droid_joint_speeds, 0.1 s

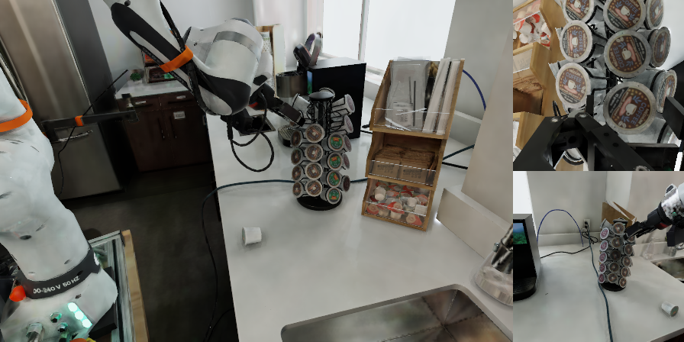R joints 0 -1 1 -132 -115 179 115, 601 94 288, 76 1 -65, -2 100 0, 69. Camera 196 -556 561, 34 80 -49, 90 -44 -9

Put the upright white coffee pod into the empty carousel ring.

[-0.11, -0.50, 0.05, -0.47, 0.78, 0.07, -0.80, 0.22]
